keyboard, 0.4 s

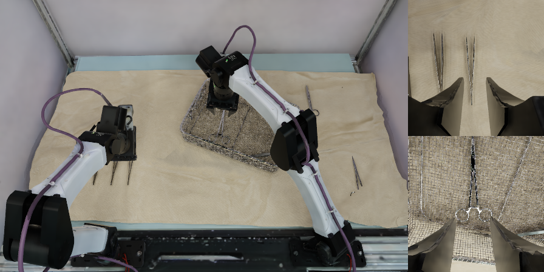R 50 830 592, 5 94 34, 99 0 -16, 41. L -242 861 454, 0 86 51, 100 -1 1, 25. Camera 934, -1 86 52, 100 1 0

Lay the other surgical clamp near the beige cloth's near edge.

L> r13
